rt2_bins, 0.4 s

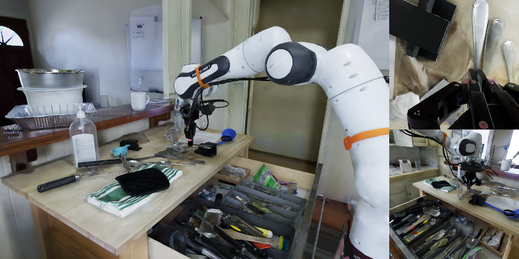R 702 -122 75, -1 0 -100, -47 88 1, 8. Camera 26 629 430, 63 -73 -28, -75 -66 1

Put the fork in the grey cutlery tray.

0 128 128 128 128 128 128 255
